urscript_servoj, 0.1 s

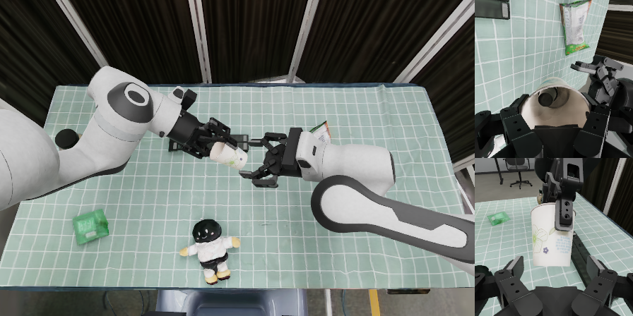R joints 102 -71 -104 -146 -20 171 -120, 500 -35 183, 22 87 -44, 97 -25 -1, 80. L joints 23 21 -30 -120 -49 117 -23, 515 22 194, -21 -78 -59, 15 -62 77, 63. Camera 239 -25 839, 37 2 -93, 3 -100 -1
servoj([1.7807, -1.2432, -1.8235, -2.5504, -0.3483, 2.9766, -2.0904]) # right
rq_move(15) # right
servoj([0.3956, 0.3733, -0.5301, -2.0862, -0.8606, 2.0472, -0.3948]) # left
rq_move(66) # left

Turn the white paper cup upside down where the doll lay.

servoj([1.8280, -1.2089, -1.8406, -2.5320, -0.3491, 2.9994, -2.0784]) # right
servoj([0.4115, 0.3640, -0.5415, -2.0862, -0.9017, 2.0224, -0.3450]) # left
